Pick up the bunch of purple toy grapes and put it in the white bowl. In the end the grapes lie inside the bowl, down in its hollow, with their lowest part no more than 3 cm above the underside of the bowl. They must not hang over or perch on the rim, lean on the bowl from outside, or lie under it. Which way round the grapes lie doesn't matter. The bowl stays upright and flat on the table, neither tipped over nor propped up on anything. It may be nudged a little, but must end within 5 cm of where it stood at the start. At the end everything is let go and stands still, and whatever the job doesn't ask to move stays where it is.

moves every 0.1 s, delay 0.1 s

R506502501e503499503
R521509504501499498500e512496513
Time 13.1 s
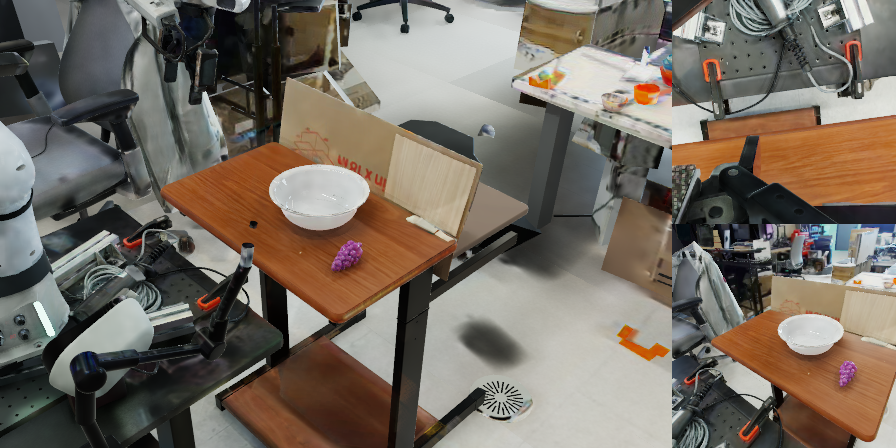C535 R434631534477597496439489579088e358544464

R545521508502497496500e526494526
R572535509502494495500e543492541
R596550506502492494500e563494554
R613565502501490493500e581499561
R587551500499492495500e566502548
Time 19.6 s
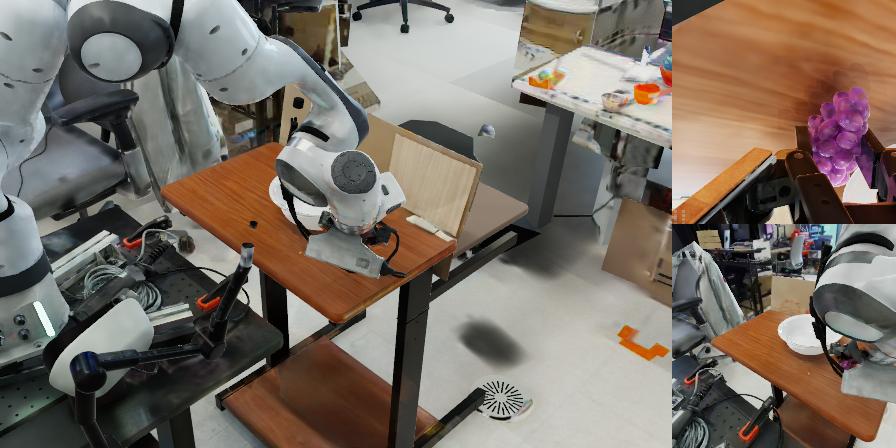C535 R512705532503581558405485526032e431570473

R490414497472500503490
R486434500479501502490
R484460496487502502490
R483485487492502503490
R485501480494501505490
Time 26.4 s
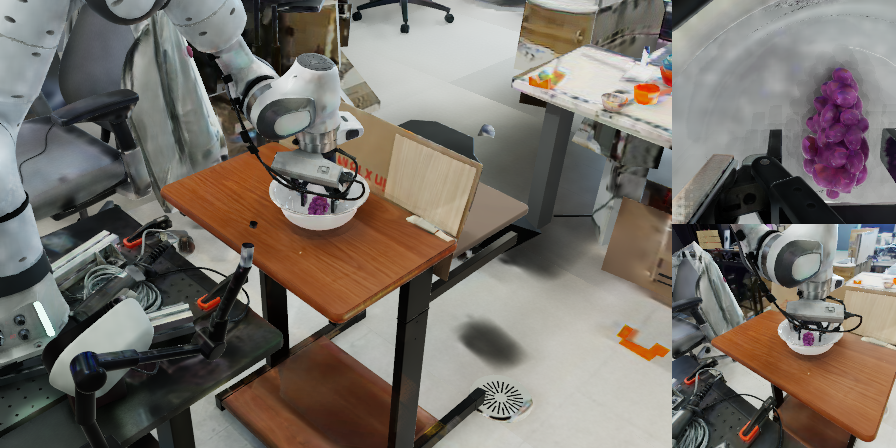C535 R493706564500599516405495531063e422565501

R496426498
R493412497499500501525
R490429497500500501525
R487429496500500502523
R486453496501500502513
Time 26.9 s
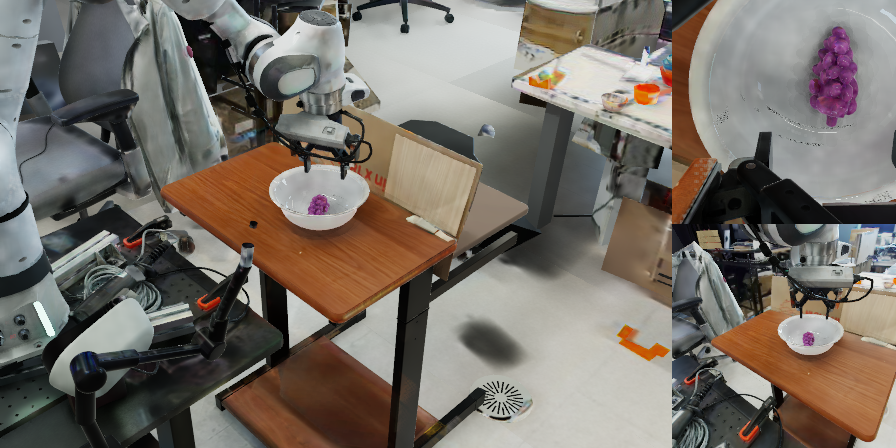C535 R496685564503599515405498530079e414558498

R486470496501500503500
R486483497501500503500
R486491497501500504500
R486492498501500504500
R487492498501500503500
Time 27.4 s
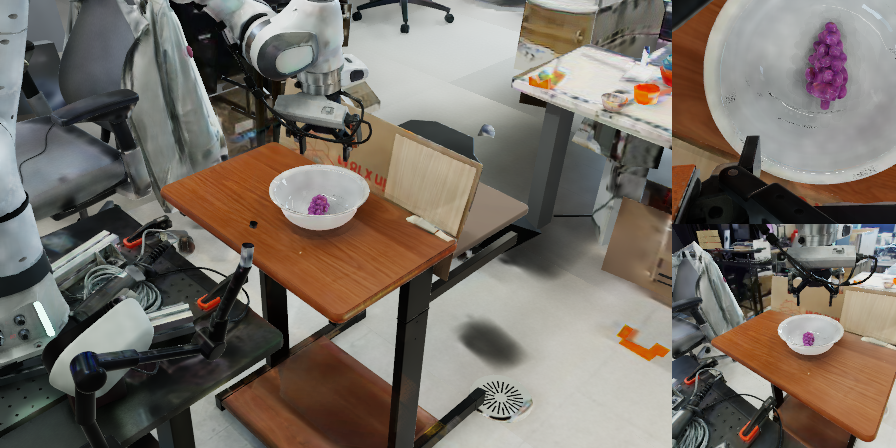C535 R496678564503599514405498530088e409555496

R489491498
R492491497
R494494497
R497497498
hold
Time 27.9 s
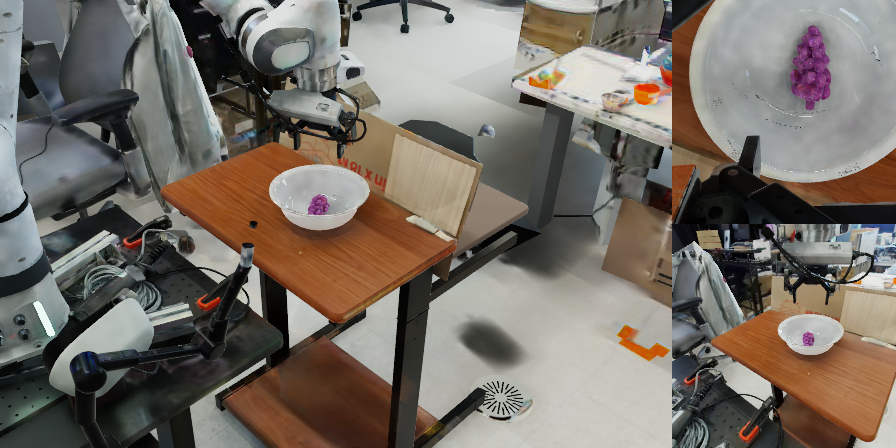C535 R493675564501599515405496531088e408554495

hold
R502502501
R502501501
R502501501
R502501501
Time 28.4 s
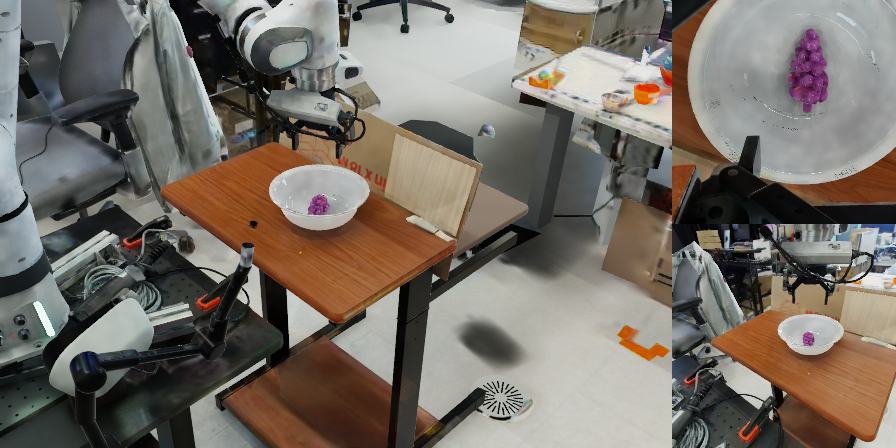C535 R492675563500599515405496530088e407553495

R502501501
R502501501
R502501501
R502501501
R502501501
R502501501
R502501501
R502501501
R502501502
R502501502
R502501502
R502500501
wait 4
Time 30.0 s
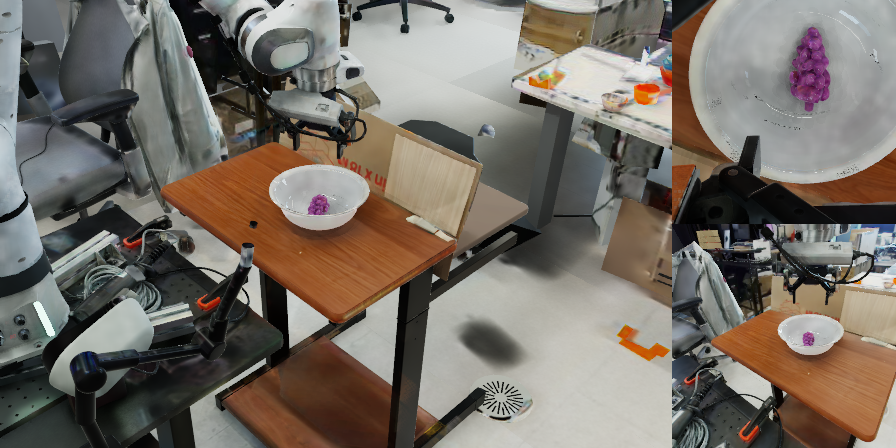C535 R493676563500599515405496530088e407553495

hold
hold
hold
hold
hold
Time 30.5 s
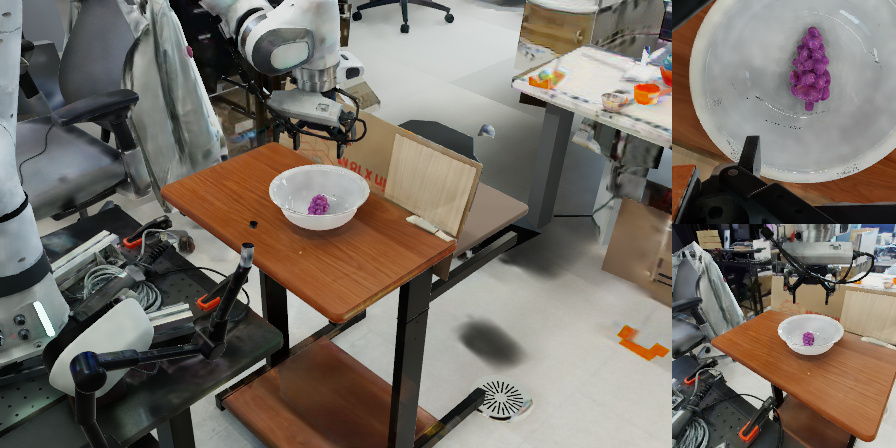C535 R493675563500599515405496530088e407553495

done
